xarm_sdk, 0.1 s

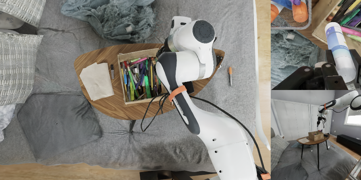R 740 140 219, 23 20 -95, -61 79 2, 24. Camera 393 305 1194, 19 -3 -98, -14 -99 0
arm.set_servo_cartesian([739.5, 139.8, 218.6, 179.0, 17.7, -142.6])
arm.set_gripper_position(226)

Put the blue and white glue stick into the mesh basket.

arm.set_servo_cartesian([762.8, 110.4, 219.2, 180.1, 15.5, -148.5])
arm.set_gripper_position(4)
